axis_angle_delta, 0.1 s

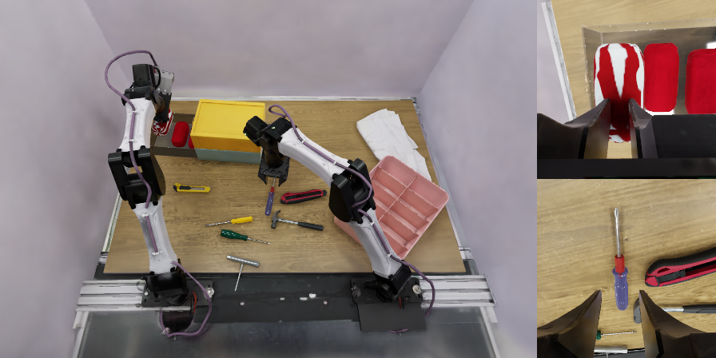R 340 19 73, 18 -5 -98, -19 -98 1, 39. L 562 401 132, 61 7 -79, -13 -97 -18, 16. Camera -165 43 961, 50 -1 -87, -1 -100 0

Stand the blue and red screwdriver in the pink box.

right position: 0.2 -0.1 0.1; rotation: -0.51 -0.48 -0.72 0.2; gripper: 3.8
left position: 0.4 0.9 1.0; rotation: 0.21 -0.86 0.46 2.3; gripper: 0.0
